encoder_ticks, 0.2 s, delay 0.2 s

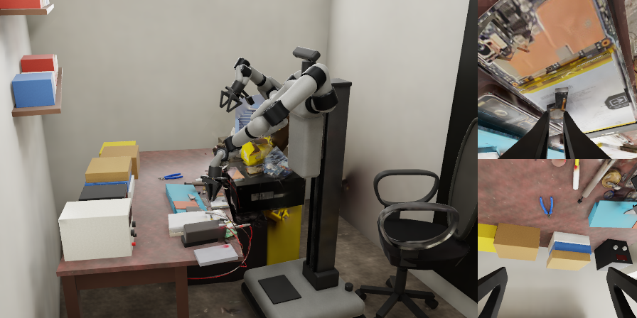R joints 51 82 115 -138 25 -68 -92, 274 -246 329, 56 1 -83, -3 100 -1, 89. L joints -67 16 -97 -87 -24 38 -62, 435 48 21, 22 27 -94, -76 65 1, 12. Camera 925 1694 822, -33 -88 -34, -94 35 0
2628,2982,3357,480,2328,1274,1002,89,1289,2233,939,1053,1774,2484,1345,12

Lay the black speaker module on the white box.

2628,2982,3357,480,2328,1274,1002,89,1222,2268,946,986,1804,2483,1320,0
